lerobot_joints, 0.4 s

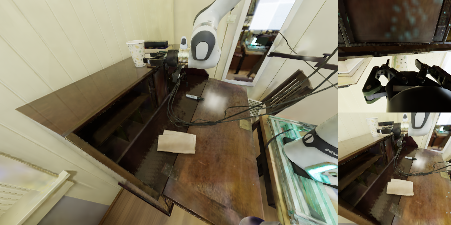R joints -2 19 -9 -114 151 131 -156, 782 -63 295, 98 21 1, -21 98 -1, 88. Camera 413 412 454, 35 -64 -69, -90 -44 -5
{"j1.pos": -1.5, "j2.pos": 19.4, "j3.pos": -9.0, "j4.pos": -114.0, "j5.pos": 150.6, "j6.pos": 130.5, "j7.pos": -156.3, "grip.pos": 100}

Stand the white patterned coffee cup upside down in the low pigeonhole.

{"j1.pos": 2.5, "j2.pos": 25.0, "j3.pos": -12.1, "j4.pos": -105.6, "j5.pos": 151.5, "j6.pos": 134.3, "j7.pos": -153.4, "grip.pos": 99}
